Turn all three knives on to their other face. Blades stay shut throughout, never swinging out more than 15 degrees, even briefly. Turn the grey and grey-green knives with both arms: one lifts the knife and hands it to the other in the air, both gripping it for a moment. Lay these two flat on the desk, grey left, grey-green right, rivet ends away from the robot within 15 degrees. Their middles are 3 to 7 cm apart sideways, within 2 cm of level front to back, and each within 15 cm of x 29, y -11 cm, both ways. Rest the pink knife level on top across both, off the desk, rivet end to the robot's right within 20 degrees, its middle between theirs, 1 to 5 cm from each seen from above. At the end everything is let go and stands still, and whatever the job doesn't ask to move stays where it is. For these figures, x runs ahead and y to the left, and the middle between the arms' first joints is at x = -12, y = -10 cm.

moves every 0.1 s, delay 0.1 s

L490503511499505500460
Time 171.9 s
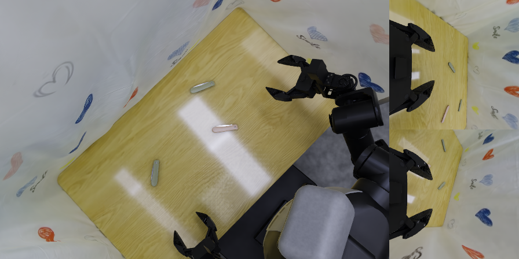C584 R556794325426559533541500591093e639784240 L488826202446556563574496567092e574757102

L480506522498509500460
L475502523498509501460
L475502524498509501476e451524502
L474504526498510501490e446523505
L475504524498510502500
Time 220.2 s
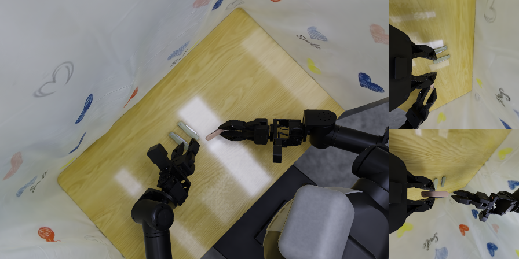C584 R518823280401517502488420559023e655775257 L492821270519574565581451532039e483764150

R492487497515495511490 L494488495501509491500
R492487496515494512490 L496488496502509490500
R492487496514494512490 L497489496502509491500
R492487496514494511490 L499490496501509491500
R492486496515494511490 L502489497501509491500
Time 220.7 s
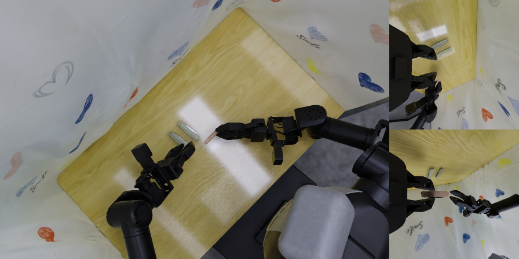C584 R515817278400496494502407535023e648777262 L491814267543565562575436516039e478757154

R491486496515494511490 L504488498502509490500
R491486496514494511490 L505488497502510490500
R492486496514494512490 L505489497501510491500
R492486496515494512490 L505489497501510491500
R492487496515494511490 L506489497502510490500
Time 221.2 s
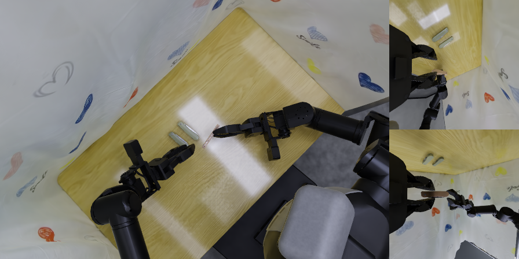C584 R512811276404479481519402511023e640779268 L494807265565553555563422500039e474751162

R492486496514494511490 L506490496501510491500
R492486495514495512490 L505490497501510491500
R491486495515495512490 L505489498502510491500
R491486494515494511490 L506491497502510491500
R494490498508496507490 L504497499500506495500
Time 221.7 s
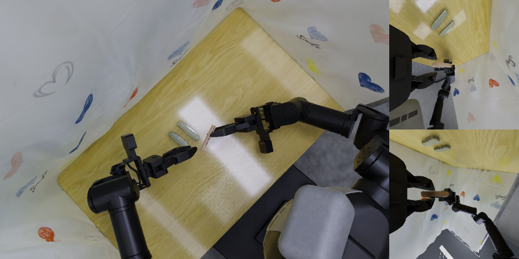C584 R508805273413467464539409488023e632779273 L497800263583536543546412486039e473745171

R497495499502499502490 L501502501
R499499498
R500498498
hold
hold
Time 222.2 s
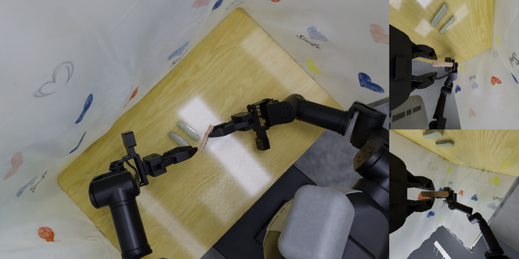C584 R507804273414466461543411484023e630779275 L497800262585534540543411485039e473744175

hold
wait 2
L507503503500499500507
L513506505500499501507
L516506504499500500505
L510503502
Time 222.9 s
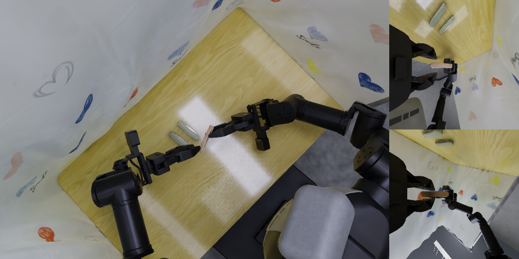C584 R507803273415466461543411484023e630779275 L500802264584536540544412486044e474745175

L508501503
L508502503
L510502503
L509503502
L508502502
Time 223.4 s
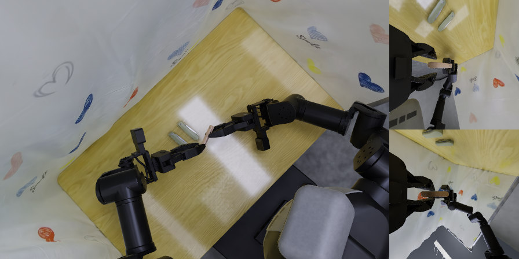C584 R507803273415466461543411484023e630779275 L504803265584536540544412486045e475747175

L508502503
L507502502
L504501501
hold
hold
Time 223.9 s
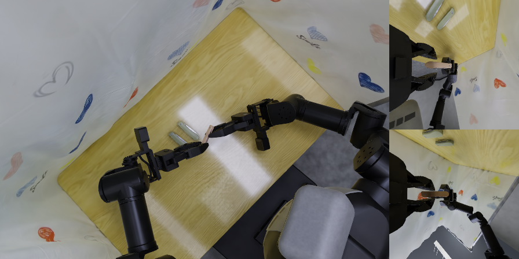C584 R507803273415466461543411484023e630779275 L506804266584536540544411486045e476748176

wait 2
L501500500500500499461
L501500500500500499461
L501501499500500500471
L502499500500500500482
L502499500500500500482
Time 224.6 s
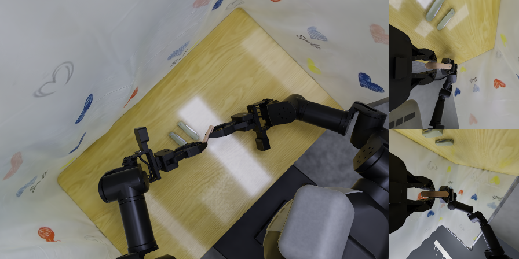C584 R507803273415465461543411485023e630779275 L506804267584536540544411486025e476748176

L502499499500500499482
hold
hold
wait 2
R500501501500500500524
R500501501500500500524
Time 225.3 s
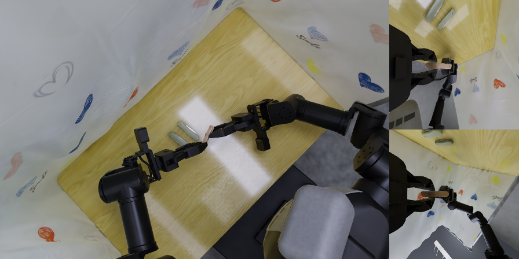C584 R507803272415466461543411485024e630779275 L506804266584536540544411487025e476748176

R499500501500500500519
R499499500500500501507 L497502501
L497502501
L497502500
L498501500
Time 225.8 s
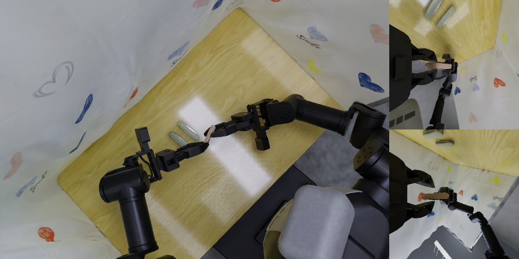C584 R507804273415466461543411484045e630779275 L507803266585534540543411486025e476748176

L498501500
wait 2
R509503504 L490505499504502505490
R518507508 L481510498507503510490
R521511513500501499500 L482515500508504513490
R518511516500503499500 L487519502509505514490
R511507522500506499500 L491521503510505515490
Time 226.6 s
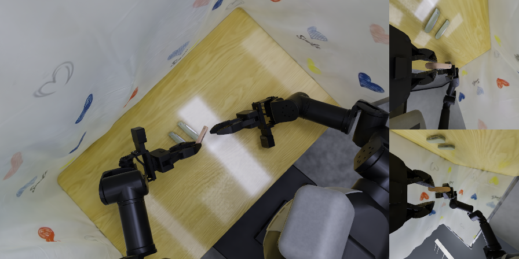C584 R513806276415465462544411484045e632778276 L500809267580544540555420476025e475748174

R505505525500508499500 L491522503510505515490
R501503527500509500500 L492523502509505514490
R499502526500509500500 L493523503509505514490
R498502526500509499500 L492524503509505514490
R497501526499509499500 L492524503509505514490
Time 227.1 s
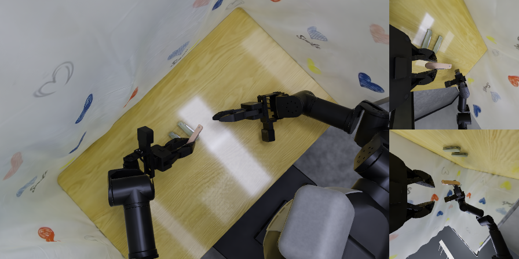C584 R514807289410465473541411478045e633778275 L494820270570558543572445458025e475749170

R497501526499509500500 L492524502509505514490
R497501526500509500500 L493523502509505514490
R496501526500510500500 L493524502509505514490
R495499527500510500500 L493524502509505513490e507514492
R496500526499509500500 L492526502509505513490e508515493
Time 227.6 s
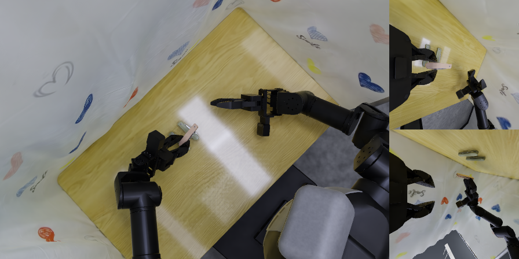C584 R512807302407465489536411472045e632779274 L489831272556567548578475443025e476753166

R497500525500508500500 L493523504509504512490
R498500516500506500500 L497515502505502508490
R498499511500504500500 L501514500502501504490
R499500510500503500500 L500513501502501503490
R499500510500503500500 L500514500502501502490
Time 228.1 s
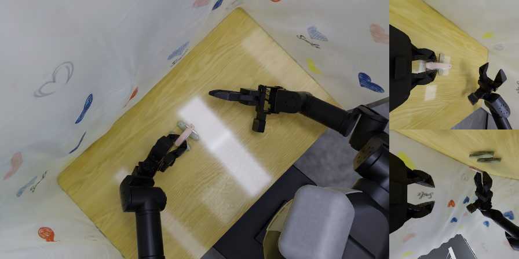C584 R510807310406466498533411468045e630780273 L485840273547571553578494438025e479757165

R499499509 L502512500
R499499506499502500500 L501510500501501501490
R499500506499503500500 L501508501
R500500505 L501507501501501501490
R501501504 L502507500
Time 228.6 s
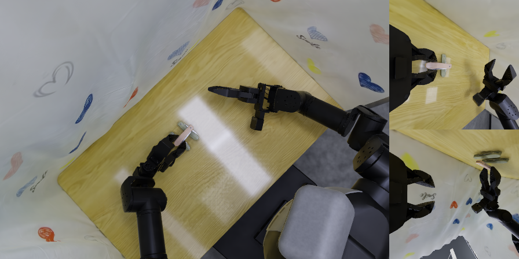C584 R509807314406465502532411467045e629780273 L485845274546571554577498437025e480759166

R501501505500502500500 L502507500501500501490
R500500504 L502506500
R500499502 L503504500
L502502500
L503501500
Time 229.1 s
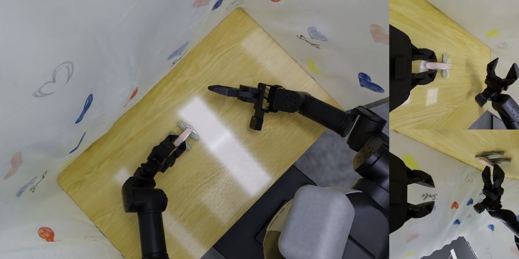C584 R509807315406465503532411467045e629781272 L484847274545571554577499437025e481760166

L503501500
L502501500
L502501500
L502500500
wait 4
L500499500500500501516
L500497500500500501516
L499498499500500500513
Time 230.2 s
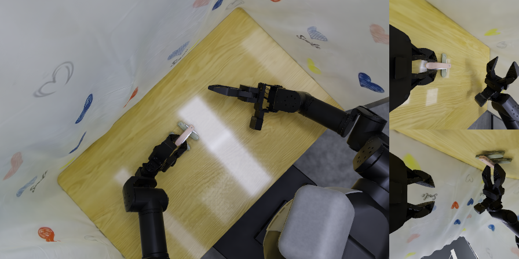C584 R509807315406465504532411467045e629781272 L486847274545571554577500436030e481760166

L497499499500500500506
L492485494
L488471489
L483462487
L484461486
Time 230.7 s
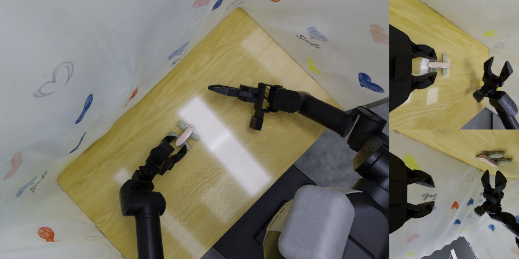C584 R509807315406465504532411467045e629781272 L483840270545571554577499436039e478757161

L485462486
L485463486
L490476493
L495490499
L499498500
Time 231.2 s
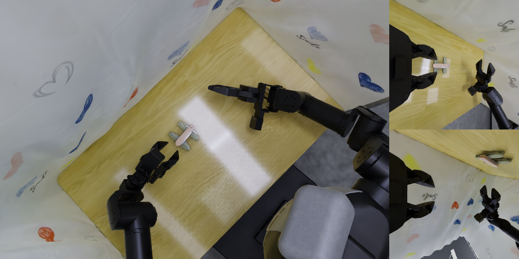C584 R509807315406465504532411467045e629781272 L478826265545571554577500436039e473750152

hold
hold
hold
hold
hold
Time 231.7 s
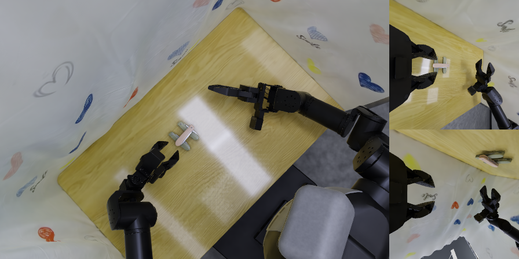C584 R509807315406465504532411467045e629781272 L478825265545571554577500436039e473750152

hold
hold
hold
hold
hold
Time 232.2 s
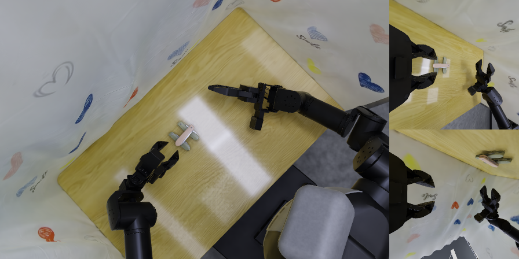C584 R509807315406465504532411467045e629781272 L477825265545571554577500436039e473750152

hold
hold
